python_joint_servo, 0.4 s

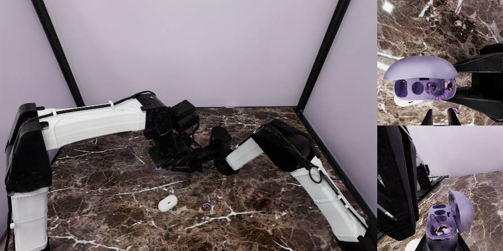R joints 47 145 82 70 -73 23, 278 74 95, -43 90 4, 86 42 -28, 27. L joints -56 112 100 -68 -8 -87, 253 70 133, 21 -7 -98, 51 -85 17, 18. Camera -179 13 651, 77 0 -64, 0 -100 -1
right.servo_j([0.815, 2.537, 1.435, 1.221, -1.280, 0.404])
right.gripper.move(0.027)
left.servo_j([-0.975, 1.963, 1.747, -1.179, -0.141, -1.511])
left.gripper.move(0.018)

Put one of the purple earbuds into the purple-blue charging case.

right.gripper.move(0.000)
left.servo_j([-0.970, 1.961, 1.736, -1.166, -0.141, -1.507])
left.gripper.move(0.001)
